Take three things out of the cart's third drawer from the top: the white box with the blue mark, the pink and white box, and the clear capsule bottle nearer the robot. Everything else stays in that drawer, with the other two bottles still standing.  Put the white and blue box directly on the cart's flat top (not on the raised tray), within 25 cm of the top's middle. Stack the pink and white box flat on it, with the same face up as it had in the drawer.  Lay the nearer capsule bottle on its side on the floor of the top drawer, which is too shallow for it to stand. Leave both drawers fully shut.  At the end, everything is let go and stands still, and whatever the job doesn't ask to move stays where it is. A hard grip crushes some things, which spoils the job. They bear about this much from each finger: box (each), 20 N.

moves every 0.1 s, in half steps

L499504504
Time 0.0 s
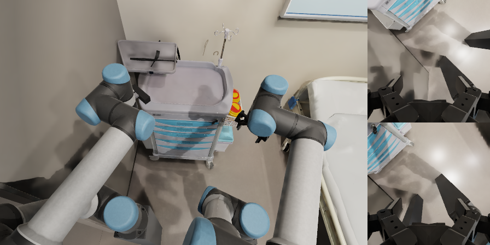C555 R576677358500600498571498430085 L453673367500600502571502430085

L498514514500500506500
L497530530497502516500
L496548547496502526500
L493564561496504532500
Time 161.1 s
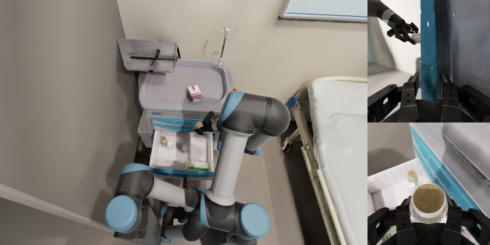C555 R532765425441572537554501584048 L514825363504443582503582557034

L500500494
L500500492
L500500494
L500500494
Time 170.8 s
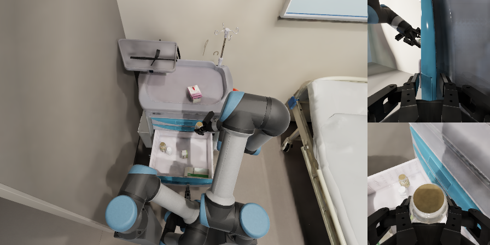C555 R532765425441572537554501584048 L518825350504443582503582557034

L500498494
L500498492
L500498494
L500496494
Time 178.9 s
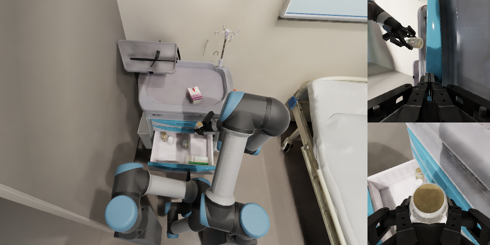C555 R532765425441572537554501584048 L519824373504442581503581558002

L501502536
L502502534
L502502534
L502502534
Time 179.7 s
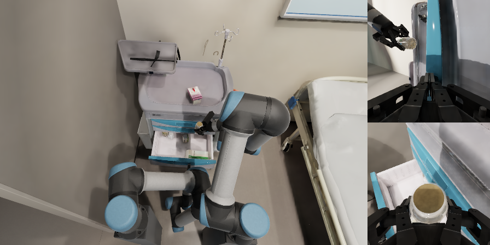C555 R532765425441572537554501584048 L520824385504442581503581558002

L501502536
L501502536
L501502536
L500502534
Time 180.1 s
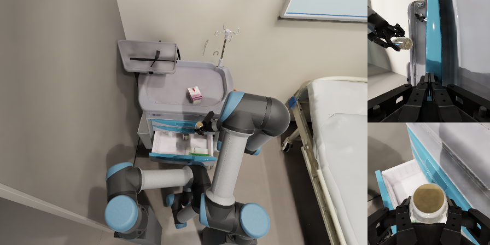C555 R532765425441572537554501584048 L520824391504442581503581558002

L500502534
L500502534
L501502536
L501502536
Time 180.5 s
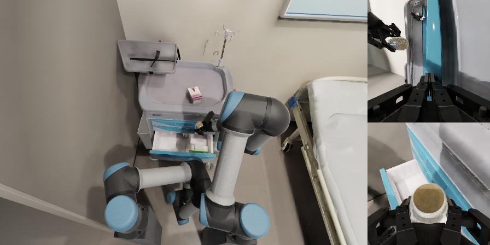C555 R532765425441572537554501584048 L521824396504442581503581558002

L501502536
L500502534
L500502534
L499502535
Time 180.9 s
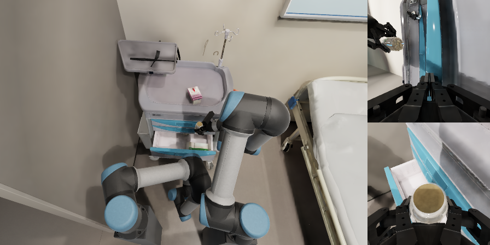C555 R532765425441572537554501584048 L521824402504442581503581558002

L501502536
L501502536
L499502535
L499502535
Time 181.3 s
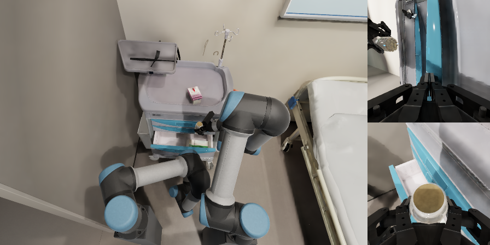C555 R532765425441572537554501584048 L521824408504442581503581558002

L499502535
L501502536
L501502536
L501502536
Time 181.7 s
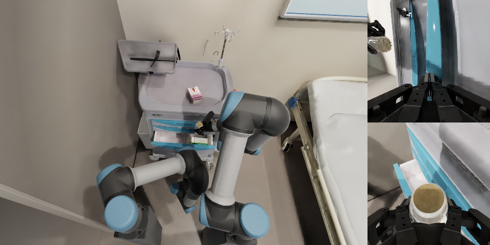C555 R532765425441572537554501584048 L522824414504442581503581558002

L500502534
L500502534
L500502534
L501502536
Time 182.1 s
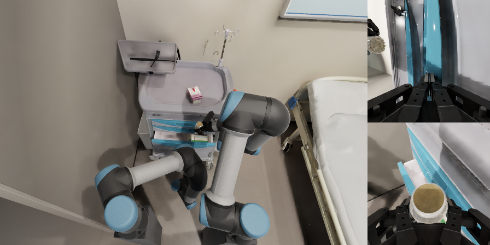C555 R532765425441572537554501584048 L522824419504442581503581558002

L501502536
L499502535
L500502534
L499502535
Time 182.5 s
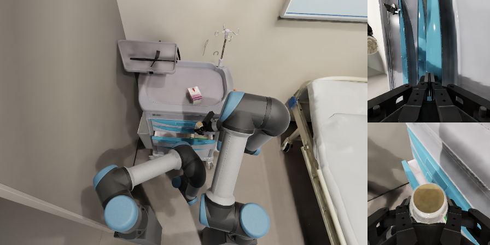C555 R532765425441572537554501584048 L522824425504442581503581558002

L501502536
L501502536
L500502534
L500502534
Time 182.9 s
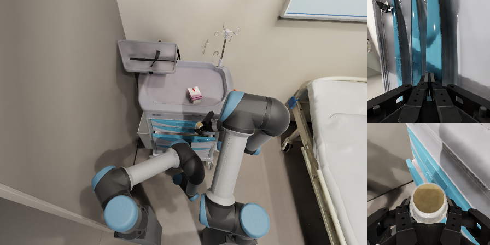C555 R532765425441572537554501584048 L523824431504442581503581558002

L499502535
L499502535
L499502535
L499502535
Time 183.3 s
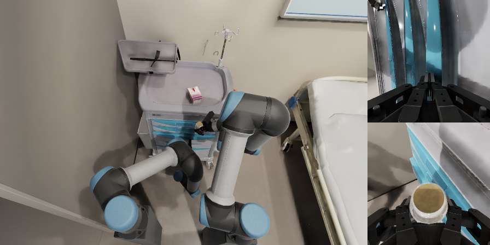C555 R532765425441572537554501584048 L523824437504442581503581558002

L500504534
L499504531
L499502523
L499504516
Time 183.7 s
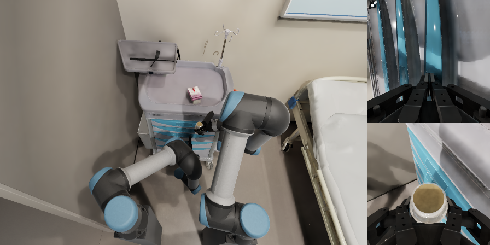C555 R532765425441572537554501584048 L523824442504442581503581558002

L498504512
L499502510
L496504505
L500500500
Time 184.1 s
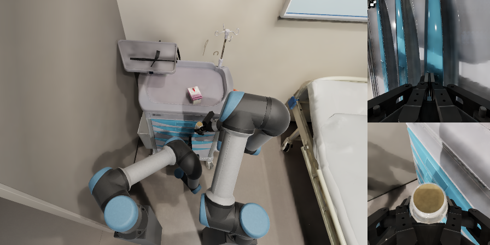C555 R532765425441572537554501584048 L523824443504442581503581558002

L500500500
L500498492
hold
hold
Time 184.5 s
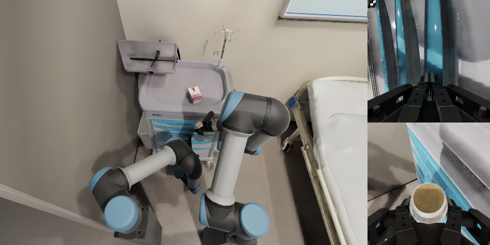C555 R532765425441572537554501584048 L523824442504442582503582557002

hold
hold
L501498503501500498533
L501498504501500498533
L500500506500502500533
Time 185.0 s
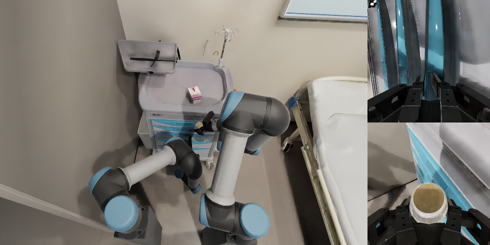C555 R532765425441572537554501584048 L523824442504442581504582558020

L500502506499502502521
L498502506500500500508
L499500504
L495480484
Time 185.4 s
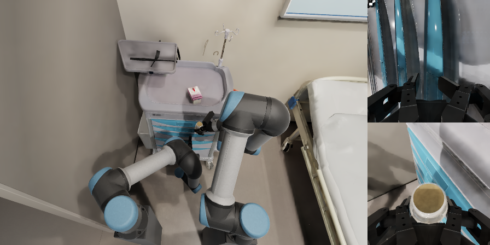C555 R532765425441572537554501584048 L523823443504442581504582558034

L493462462
L489456463
L486464477
L458452487504500499500
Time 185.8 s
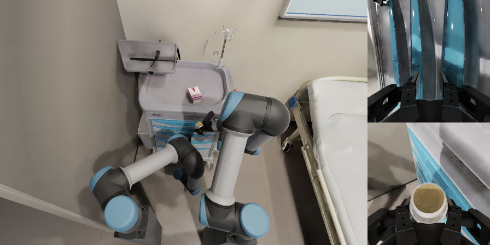C555 R532765425441572537554501584048 L522817438504442582504582558034

L433432487508500500500
L414416488511500499500
L413416489511500499500
L425428491509500499500
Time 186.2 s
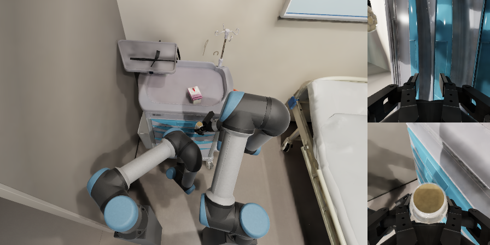C555 R532765425441572537554501584048 L507803435504437578504578562034

L437442493508500500500
L466468496
L484486499
hold
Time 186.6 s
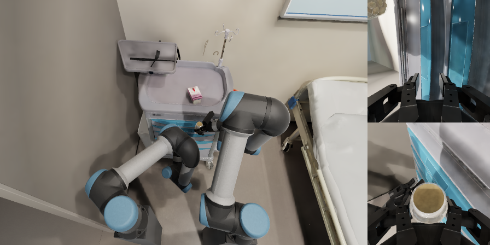C555 R532765425441572537554501584048 L502797434504435576504576565034

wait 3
R504496495493508502490 L498490506
R506492487484518505490 L500480513
R509488484477524507490 L500474519
R511486485475524507490 L500474521
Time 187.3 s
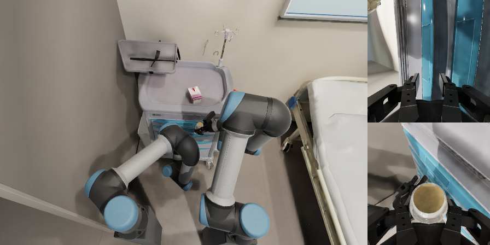C555 R532764423443574536562511578048 L502794437504435576504576565034

R512486487477524507490 L500476521
R511486487477526507490 L501478523
R511486487477526507490 L500480525
R511486485477526507490 L500482527
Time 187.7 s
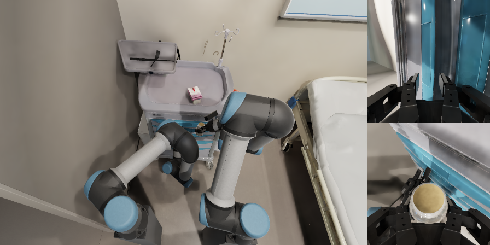C555 R534762420445576533572524565048 L502790441504435576504576565034

R511486485477524507490 L500480525
R511486485476526509490 L500480525
R510486488474526509490 L502482515
R510488488475526507490 L501486504
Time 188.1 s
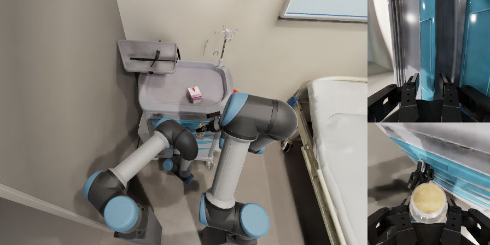C555 R535760417445578530579537548048 L502787444504435576504576565034

R509490490477524505490 L500492485
R507490490479522506490 L498496474
R505490491481520507490 L499498468
R505492491481520507490 L499500468
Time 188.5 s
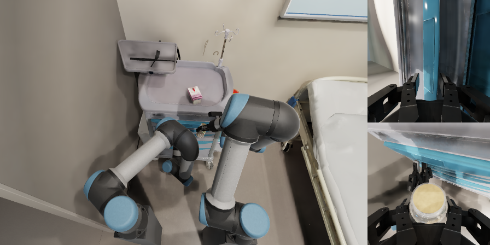C555 R536759416446580527583545533048 L501786441504435576504576565034

R506492494481520507490 L500500466
R506494495481520507490 L501500465
R504492495481520507490 L499500464
R503494497480522504490 L499500464
